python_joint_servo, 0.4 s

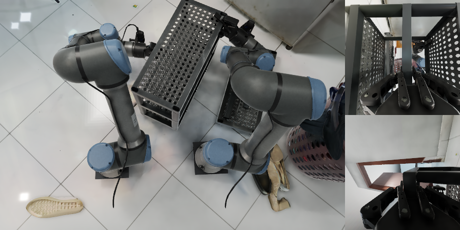R joints -102 -109 -118 -89 209 -47, 576 -262 369, 52 78 34, 15 31 -94, 30. L joints -79 -127 -98 -135 19 88, 510 -53 196, -15 -99 0, 0 0 100, 27. Camera -123 -33 1273, 28 -3 -96, -4 -100 1
right.servo_j([-1.785, -1.898, -2.051, -1.546, 3.652, -0.814])
right.gripper.move(0.030)
left.servo_j([-1.381, -2.209, -1.709, -2.349, 0.335, 1.539])
left.gripper.move(0.027)

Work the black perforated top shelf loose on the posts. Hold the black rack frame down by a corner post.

right.servo_j([-1.786, -1.886, -2.045, -1.545, 3.658, -0.813])
right.gripper.move(0.000)
left.gripper.move(0.000)
